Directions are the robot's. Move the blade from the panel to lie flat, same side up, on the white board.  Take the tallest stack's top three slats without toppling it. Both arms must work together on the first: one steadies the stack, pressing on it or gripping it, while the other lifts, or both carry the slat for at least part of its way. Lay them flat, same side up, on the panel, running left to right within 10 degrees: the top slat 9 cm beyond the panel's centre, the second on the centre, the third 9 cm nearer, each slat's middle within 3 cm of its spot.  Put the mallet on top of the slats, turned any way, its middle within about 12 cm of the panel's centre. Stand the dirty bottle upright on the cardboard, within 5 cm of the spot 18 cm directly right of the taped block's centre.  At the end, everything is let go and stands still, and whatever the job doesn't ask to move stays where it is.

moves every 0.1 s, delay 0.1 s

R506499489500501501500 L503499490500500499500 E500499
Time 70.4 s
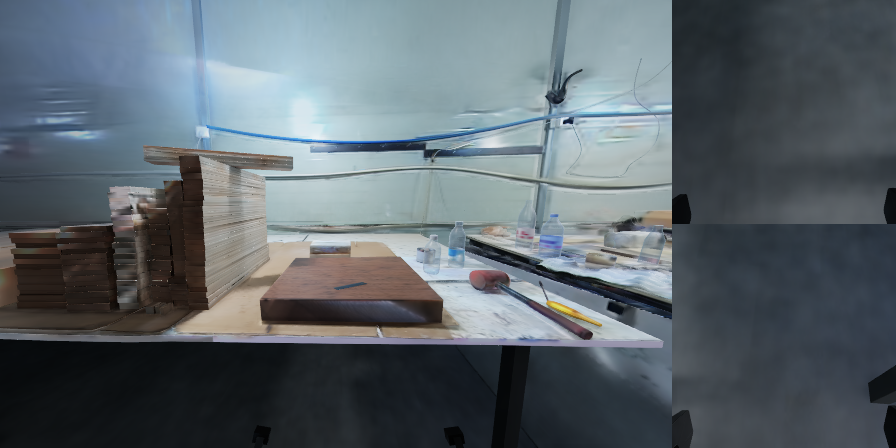C506 R584693366506562579599487502089e577661214 L440693367491561579598517498089e447661215 E500507

R512497478501502501500 L507499479499500498500
R523496457501504503500 L513499458498500496500
R528499440501506504500 L517501443497500495500
R533498430502506504500 L522500432496500494500
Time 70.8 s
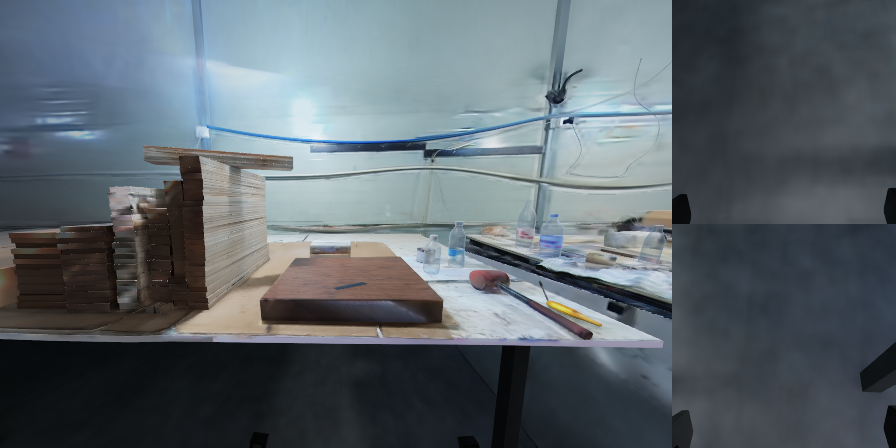C506 R591690357508561579599490498089e577660205 L443689358493561579599515498089e447660207 E500507

R533497427502507504500 L523500429495500493500
R534493424502507505500e495482428 L522496429496501494500
R537490421503507505500e493477427 L520493427496501494500
R541485419503507504500e494473427 L520490425496501495500e508475429
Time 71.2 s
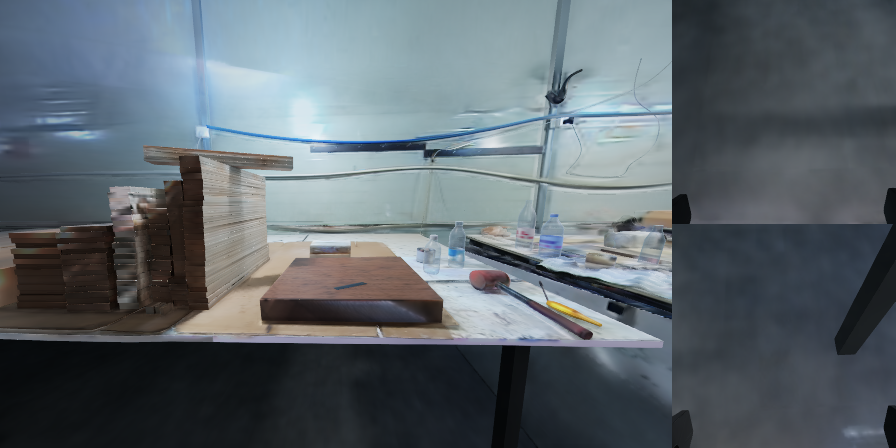C506 R603689334512559580599495489089e577656184 L451687335499564576600506496089e451657185 E500507

R544481417503507503500e493468427 L520487422496501496500e508469427
R547474418503507502500e494465430 L519482419495502497500e505462425
R550468420504506502500e493463434 L520477416495502497500e503455423
R552461423504506501500e492462439 L519474417495502498500e500450424
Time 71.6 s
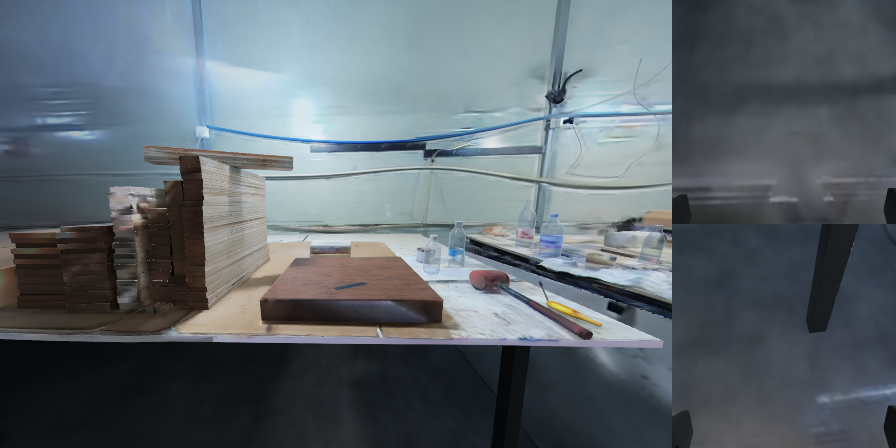C506 R617683311516557581598499482089e576648164 L456682313503567574600502494089e453648164 E500507

R552458426504505500500e490463446 L518471418495503499500e498445425
R547459433504504499500e488467455 L514475431496502500500e496450437
R541463442503504499500e486472465 L510479443496502500500e496456449
R525476461502503500500 L506487462497501500500e496469467
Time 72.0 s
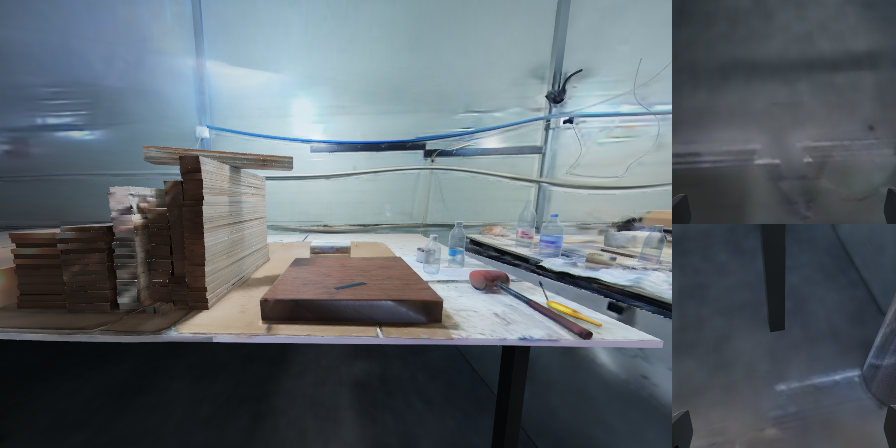C506 R638668286521552583597499476089e574637147 L461674293506569572600500492089e453636147 E500507

R513485477 L502496481e497484484
R502492492 L500502495
R500495497e490502502
R498498500e490504503
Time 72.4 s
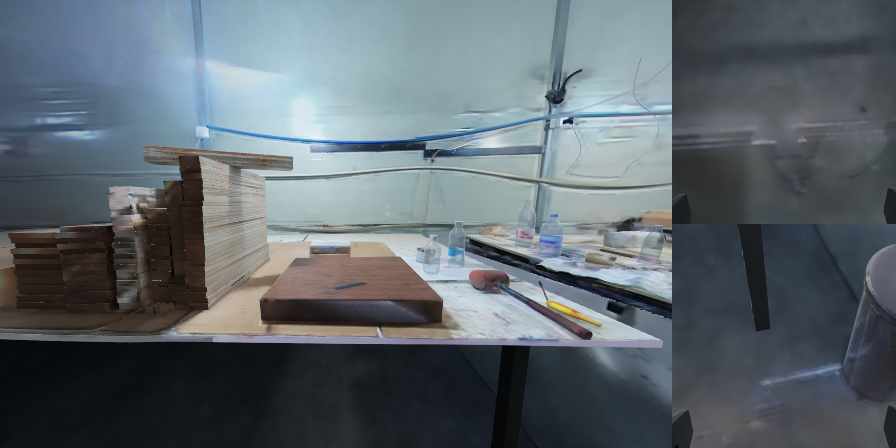C506 R644662277522551583597500474089e572632141 L462672286507571570600500491089e451630139 E500507

R498499500
R499498502
R499498502
R499498501
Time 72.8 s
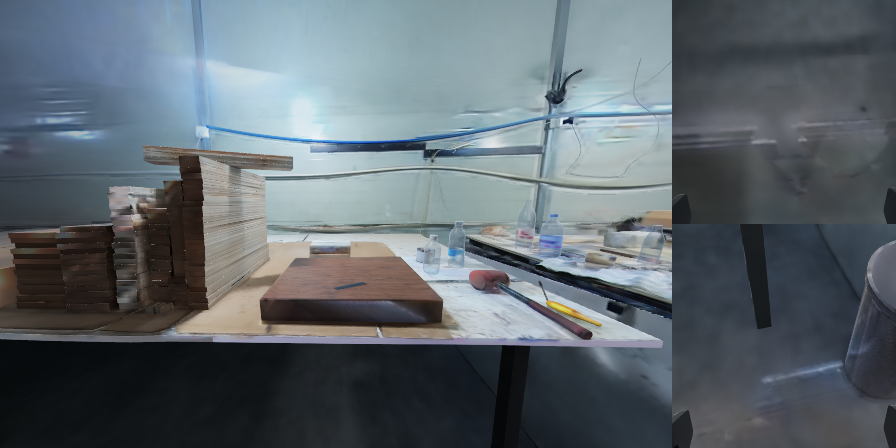C506 R643663276522552583597501474089e570632142 L462672286507571570600500491089e451630139 E500507

R499498501
hold
hold
hold
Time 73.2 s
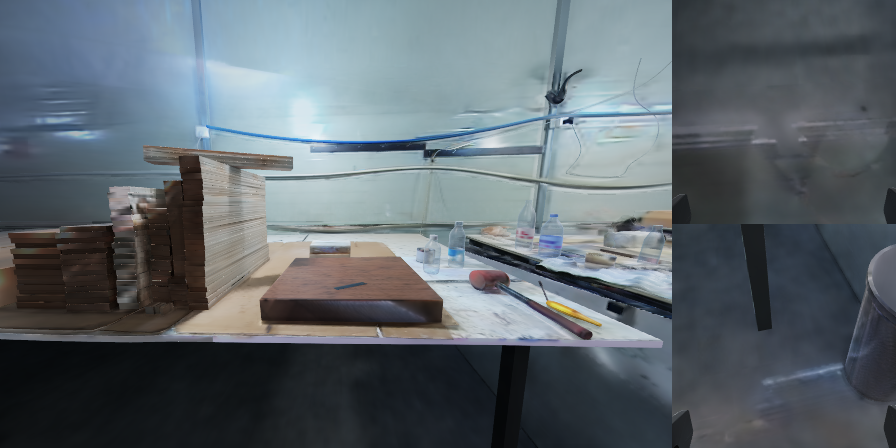C506 R643662277522551583597501474089e570633142 L462672286506571570600500491089e451630139 E500507

hold
R500494500e498494500 L500493500e499493500
R500487500e498487500 L500486500e499486500
R500480500e498480500 L500479500e500480500
R501478499e499477499 L500477500e500477500
R501478499e499476499 L500476500e500477500
R500477499e499476499 L500476501e500477500
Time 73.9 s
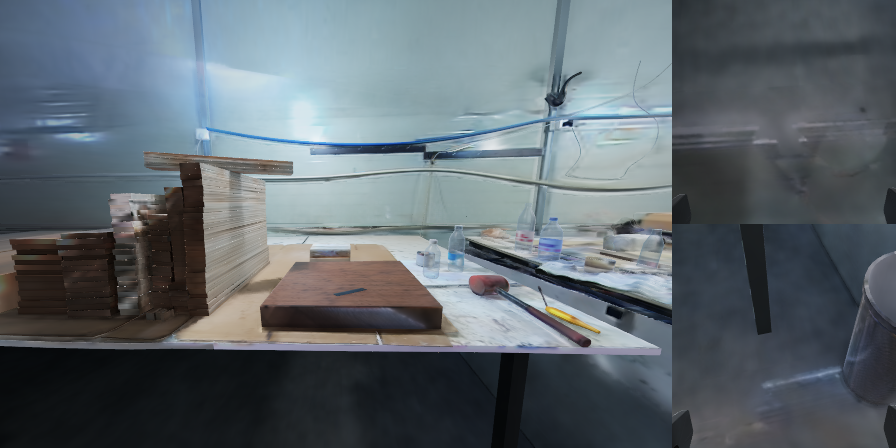C507 R646665278521551583597500476089e575636141 L466676283505572570600500493089e457632136 E500507

R500477499e499476499 L500476500e500477500
R500477499e499476499 L500476500e500477500
R501478500e500476499 L500476500e500477500
R500477500e500476499 L500476500e500477500
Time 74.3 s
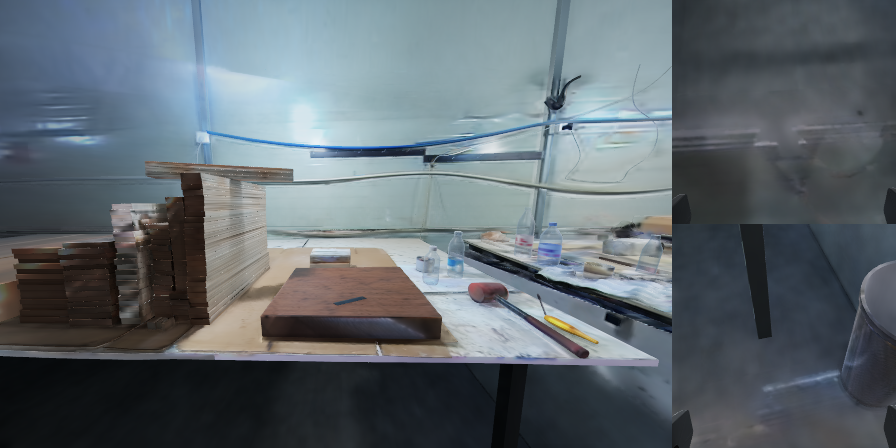C508 R644663277523551583596500473089e570634143 L464674287507572570600500491089e452631141 E500507

R501477500e499476499 L500475501e500477500
R500477500e499476499 L500476501e500477500
R500477500e500476499 L500476501e500477500
R500477500e500477499 L500476500e500477500
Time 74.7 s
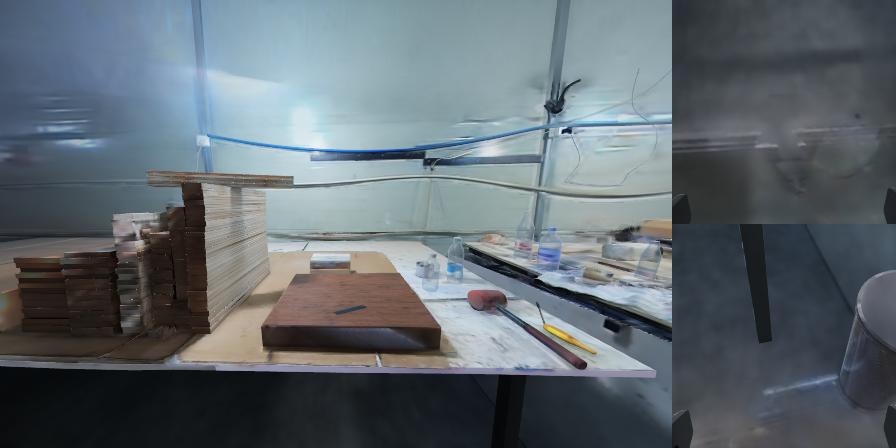C507 R649664280522551583597500474089e576634144 L469674287506572570600500492089e459631141 E500507

R501478500e500477499 L500476500e500477500
R500478500e500477499 L500477500e500477500
R500477499e499476499 L500477500e499477500
R500477500e500476499 L500476501e499477500
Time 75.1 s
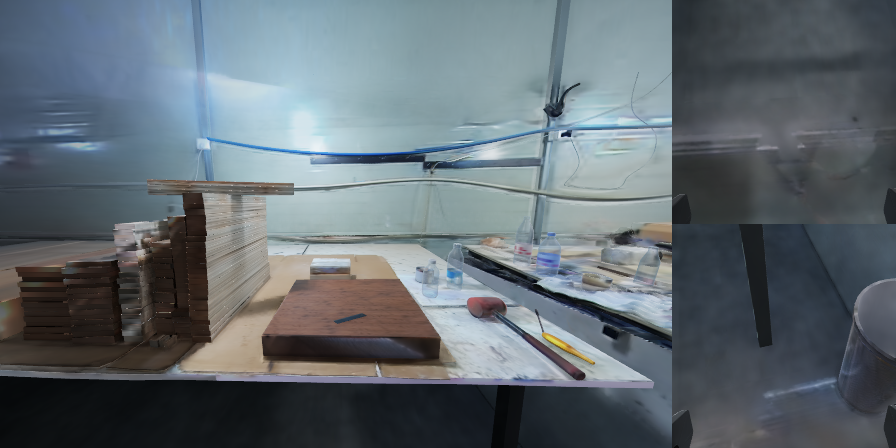C506 R648661275522551583597500474089e574632140 L467672284506571570600500491089e457629137 E500507

R501477500e500476499 L500476500e500477500
R501477499e500476499 L500477500e500477500
R500477500e499477499 L500477500e500477500
R500477500e500476499 L500477500e500477500
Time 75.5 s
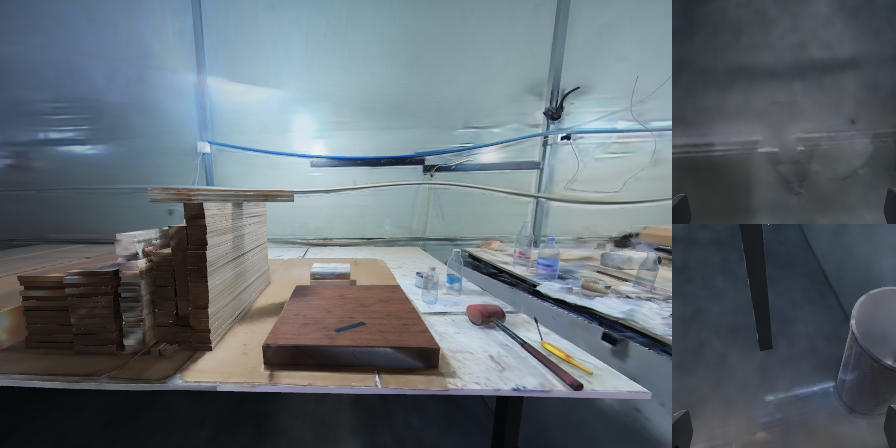C507 R645664281522551583596500474089e571635146 L464675290506571570600500491089e453632144 E500507

R500478500e500476499 L500477500e500477500
R500477500e499476499 L500476500e500477500
R500477499e500476499 L500476500e500477500
R500478500e500476499 L500477500e500477500
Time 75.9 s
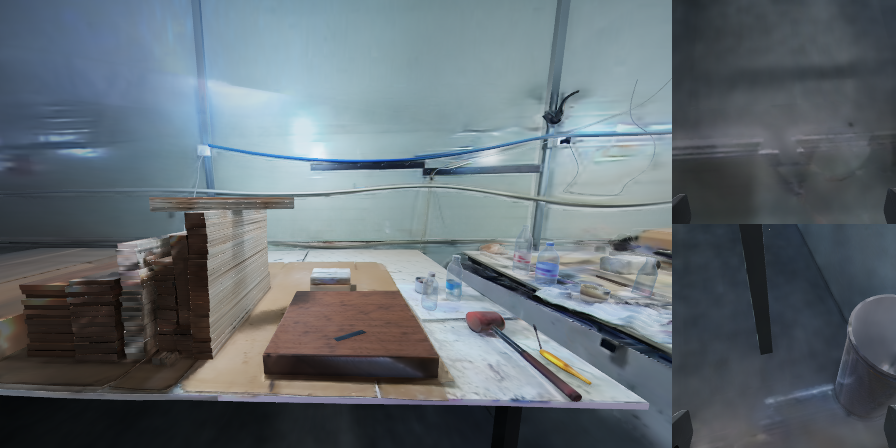C507 R643668277522551583597500474089e570639142 L462678285506571570600500492089e452635139 E500507

R500478500e500476499 L500477500e500477500
R500477500e500476499 L500477500e500477500
R501477499e500476499 L501477500e500477500
R500477499e500477499 L500477500e500477500
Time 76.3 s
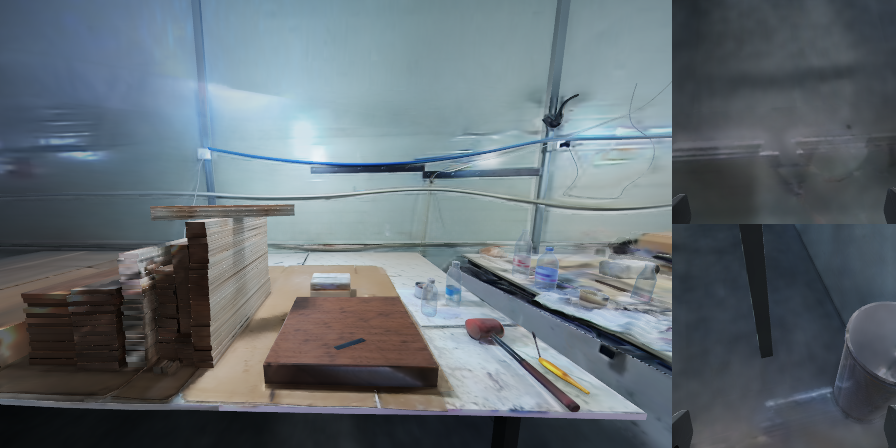C506 R645667277521551583597500475089e573638141 L464677284506571570600500492089e455634138 E500507

R500478500e500476499 L500476500e500477500
R500478500e500476499 L500476500e500477500
R500477500e499476499 L500477500e500477500
R500477500e500476499 L500477500e500477500
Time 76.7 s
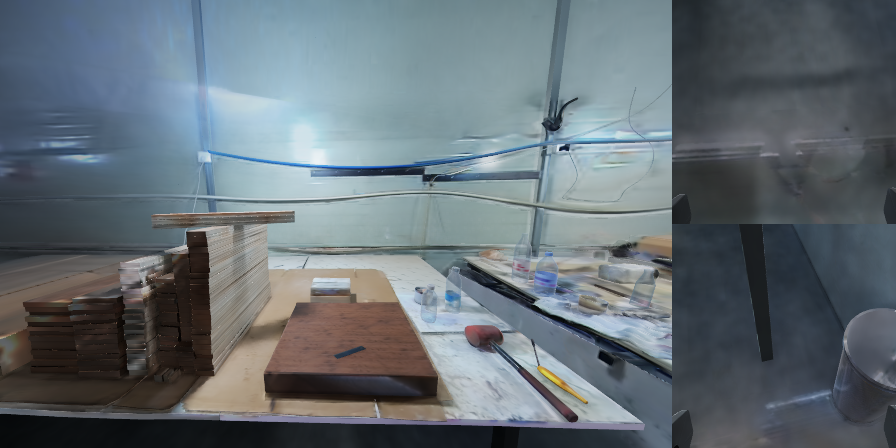C507 R642661282522551583597500474089e569632147 L462671291506571570600500491089e451628145 E500507

R500477500e500476499 L500477500e500477500
R500478500e500476499 L500477500e500477500
R501478499e500477499 L500477500e500477500
R501477499e500476499 L500476500e500477500
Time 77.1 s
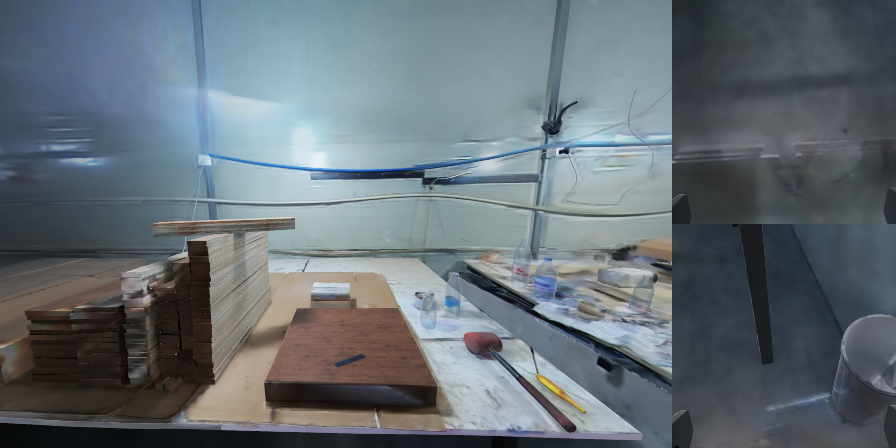C506 R643662284521551583597500475089e571633148 L463673290505571570600500492089e454630144 E500507

R500477500e499476499 L500477500e500477500
R500477500e500476499 L500477500e500477500
R500478500e500476499 L500476500e500477500
R500478500e500476499 L500476500e500477500
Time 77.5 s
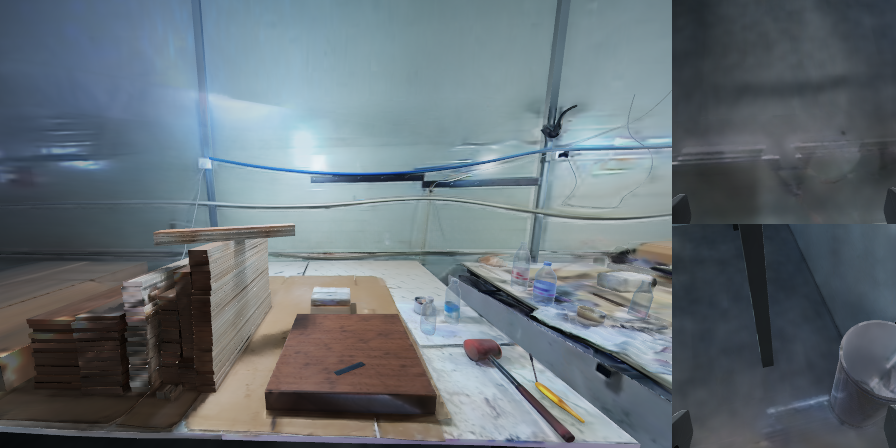C507 R644661278522551583597500474089e571632144 L464672287506571570600500491089e453629141 E500507

R500478500e499476499 L500477500e500477500
R500477500e500476499 L500477500e500477500
R500477500e500476499 L500476500e500477500
R500477500e500477499 L500476500e500477500
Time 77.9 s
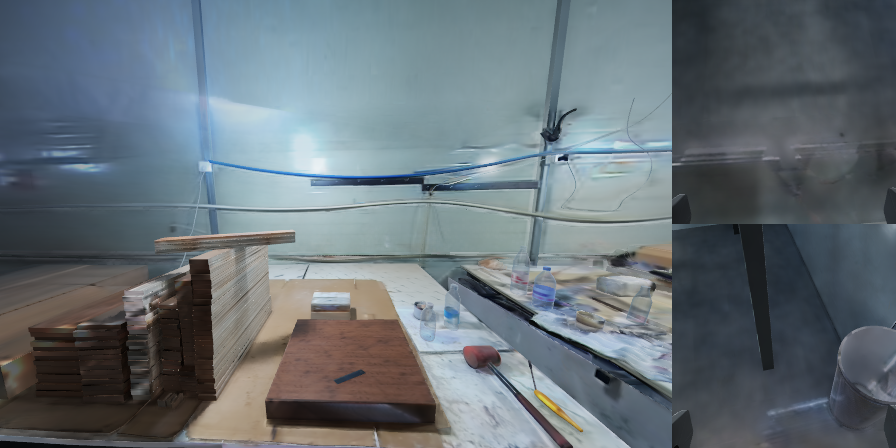C506 R645661279522551583597500474089e571632144 L464671287506571570600500492089e454628140 E500507

R500477500e500477499 L500477500e500477500
R500477500e500477499 L500477500e500477500
R500477500e500476499 L500477500e500477500
R500477500e500476499 L500477500e500477500
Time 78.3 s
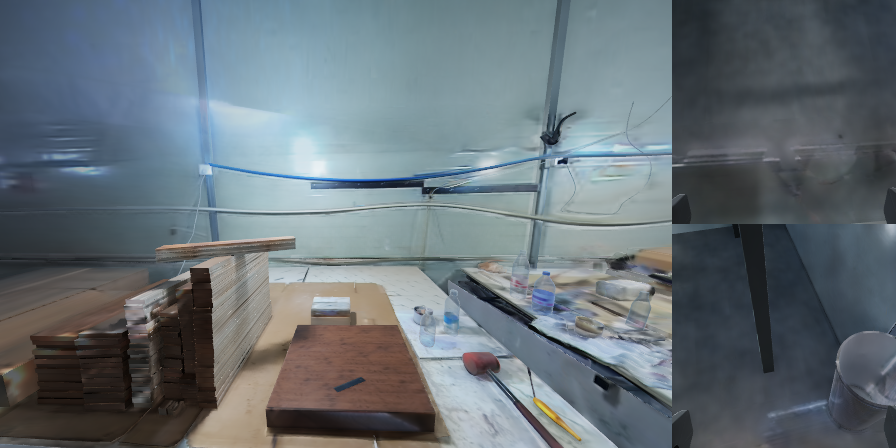C507 R644661279523551583596500474089e570632144 L463672288507571570600500491089e452629142 E500507

R500477500e499476499 L500477500e500477500
R500477500e499476499 L500476500e500477500
R501477499e499476499 L500476500e500477500
R501477500e499476499 L500476500e500477500
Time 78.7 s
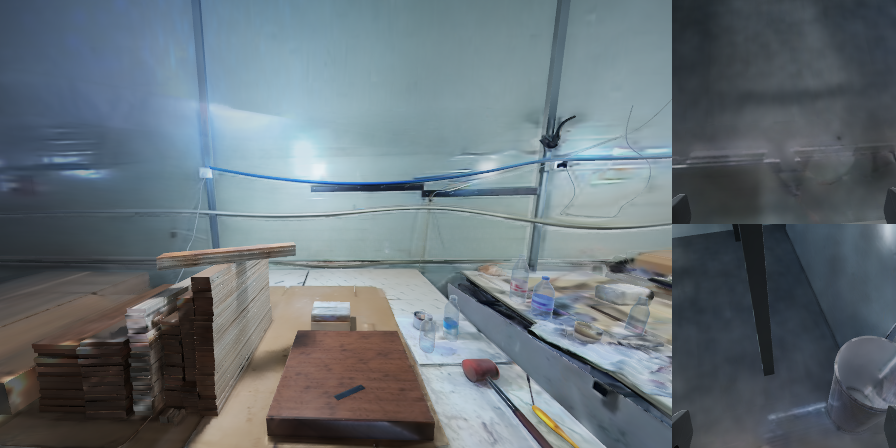C507 R645664279522551583597500474089e571635144 L464674288506571570600500491089e453631142 E500507

R500477500e500477499 L500477500e500477500
R500477500e499476499 L500477500e500477500
R500477500e499477499 L500477500e500477500
R500483500e499482499 L500483500e500483500
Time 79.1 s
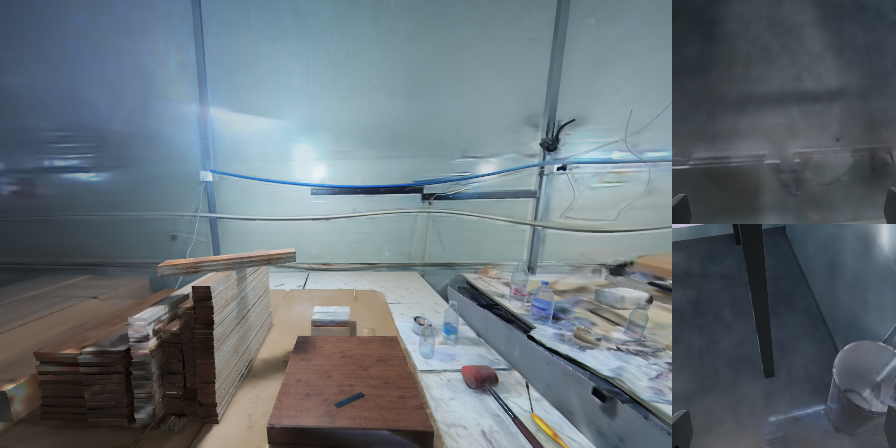C507 R642665280522551583597500475089e569636144 L461675287506571570600500492089e451632141 E500507

R500490500e500490499 L500490500e500490500
R500496500e499495499 L500496500e500496500
R500498500e499497499 L500498500e500497500
R500498500e499497499 Le500498500
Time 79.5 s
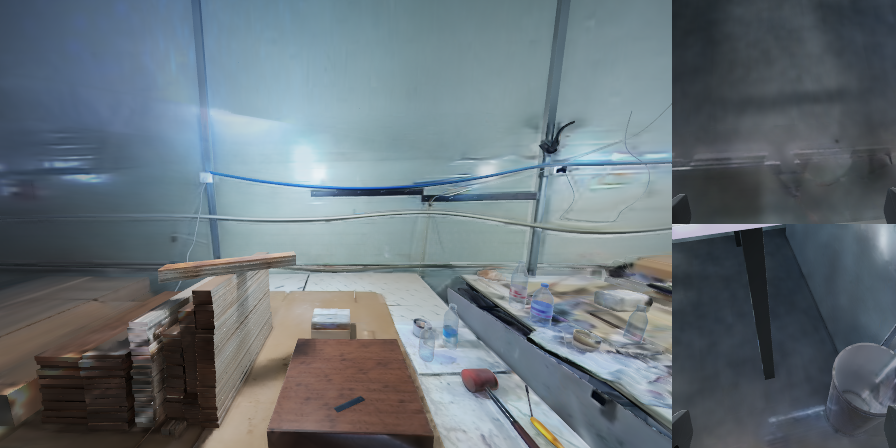C507 R645664282522551583597500475089e572635147 L464675289506571570600500492089e454632143 E500507

Re499497499 Le500498500
L500498500
L500498500
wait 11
R500491500e498492500 L500492500e499491500
R500484500e498485500 L500484500e499484500
R500479500e499479500 L500478500e499479500
R501477500e499477500 L500477500e500477500
R501477500e499477500 L500476500e500477500
